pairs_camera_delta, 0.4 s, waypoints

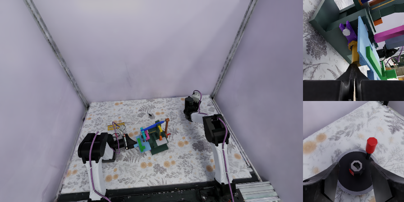R 350 25 1096, 52 -43 74, 84 39 -37, 52. L -87 285 874, 95 -22 24, 15 -35 -93, 0. Camera 879, -2 -70 -72

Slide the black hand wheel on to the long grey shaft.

R: position x=+7 y=+10 z=+21 rotation rx=-1.3 ry=-0.3 rz=-1.0 grip=+1 | L: rotation rx=-0.3 ry=-0.1 rz=+0.0
